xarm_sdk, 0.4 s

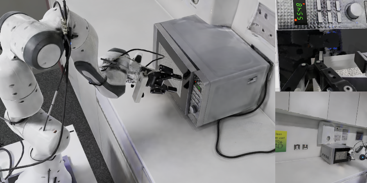R 567 55 148, 86 -43 -26, -24 10 -97, 60. Camera 1 -807 1080, 30 66 -69, 91 -41 0
arm.set_servo_cartesian([566.9, 55.4, 147.7, -105.0, -1.2, -116.1])
arm.set_gripper_position(585)

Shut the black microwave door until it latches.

arm.set_servo_cartesian([600.0, 58.5, 135.9, -106.2, -0.3, -114.7])
arm.set_gripper_position(588)
